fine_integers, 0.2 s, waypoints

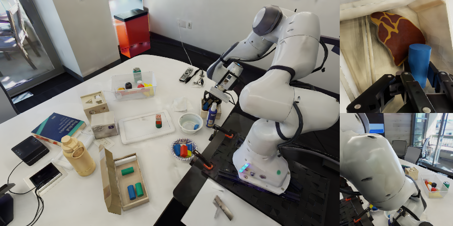R 389 -373 34, 31 27 -91, 90 21 37, 29. Camera 34 516 904, 42 -55 -72, -80 -61 0
38911,-37340,3420,18113,23769,6295,2911

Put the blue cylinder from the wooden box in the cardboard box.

37969,-37056,7440,18100,23861,6317,26
